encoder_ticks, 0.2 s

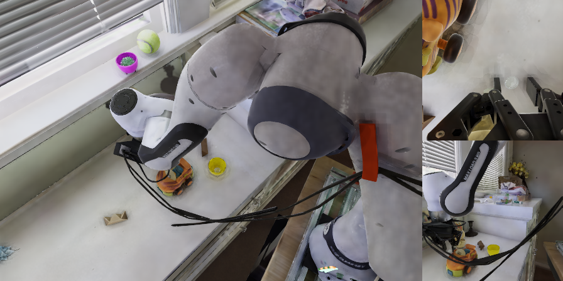R joints 7 35 -5 -113 -22 148 101, 619 -14 14, 5 -23 -97, 98 20 0, 40. Camera 234 301 828, 26 -45 -86, -86 -52 1
2122,2444,1987,765,1792,3736,3195,40

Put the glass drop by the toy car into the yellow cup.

2121,2439,1988,761,1793,3735,3193,40
